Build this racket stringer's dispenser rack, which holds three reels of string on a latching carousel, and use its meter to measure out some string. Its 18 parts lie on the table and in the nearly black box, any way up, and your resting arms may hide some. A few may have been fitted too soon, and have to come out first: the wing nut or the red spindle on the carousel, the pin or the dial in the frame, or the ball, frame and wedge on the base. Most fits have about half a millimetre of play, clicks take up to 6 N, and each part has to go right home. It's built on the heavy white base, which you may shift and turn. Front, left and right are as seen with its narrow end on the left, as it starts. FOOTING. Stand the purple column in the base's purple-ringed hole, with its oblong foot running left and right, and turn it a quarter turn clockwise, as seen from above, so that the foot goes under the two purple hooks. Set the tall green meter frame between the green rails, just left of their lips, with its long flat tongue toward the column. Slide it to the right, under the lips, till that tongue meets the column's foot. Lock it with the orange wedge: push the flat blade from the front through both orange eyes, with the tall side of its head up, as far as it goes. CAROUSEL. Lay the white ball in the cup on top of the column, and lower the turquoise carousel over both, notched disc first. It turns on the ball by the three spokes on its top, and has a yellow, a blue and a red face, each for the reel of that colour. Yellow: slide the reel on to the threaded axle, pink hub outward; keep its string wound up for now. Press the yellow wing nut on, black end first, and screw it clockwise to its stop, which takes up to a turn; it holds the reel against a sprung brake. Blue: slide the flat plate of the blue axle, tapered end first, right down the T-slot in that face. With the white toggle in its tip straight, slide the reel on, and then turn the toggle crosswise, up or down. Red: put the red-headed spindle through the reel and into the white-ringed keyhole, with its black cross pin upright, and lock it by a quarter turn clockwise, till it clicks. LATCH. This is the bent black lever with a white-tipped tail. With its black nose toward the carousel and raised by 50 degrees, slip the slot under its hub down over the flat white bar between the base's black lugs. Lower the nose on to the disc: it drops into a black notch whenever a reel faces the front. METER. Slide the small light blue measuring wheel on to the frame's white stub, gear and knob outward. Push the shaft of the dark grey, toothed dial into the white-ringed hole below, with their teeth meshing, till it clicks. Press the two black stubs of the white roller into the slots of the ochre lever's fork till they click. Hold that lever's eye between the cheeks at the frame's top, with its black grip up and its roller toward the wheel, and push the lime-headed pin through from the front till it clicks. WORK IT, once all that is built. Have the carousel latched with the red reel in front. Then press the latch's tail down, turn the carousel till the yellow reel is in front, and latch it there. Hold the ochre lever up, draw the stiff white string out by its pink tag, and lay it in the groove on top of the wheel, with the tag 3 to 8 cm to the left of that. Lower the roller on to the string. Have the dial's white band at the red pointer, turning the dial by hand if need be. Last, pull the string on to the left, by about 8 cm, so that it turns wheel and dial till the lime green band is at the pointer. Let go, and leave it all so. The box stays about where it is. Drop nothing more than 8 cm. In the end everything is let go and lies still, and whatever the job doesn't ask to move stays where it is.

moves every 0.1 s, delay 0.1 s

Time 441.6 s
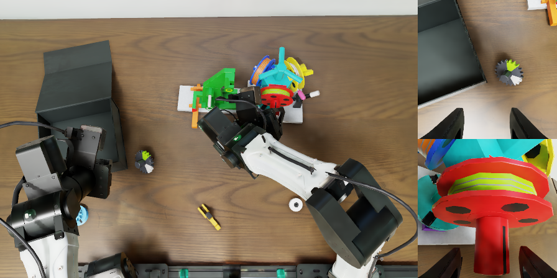C570 R537696339555546569573433487033 L441677301509582557599500484034

R500500500500500500478
R500500500500500500478
R500500500500500500478
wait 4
R502499500498499500490
R503498500497499500490
R503498500495498501490
R503497500494497501490
R502496500493496502490
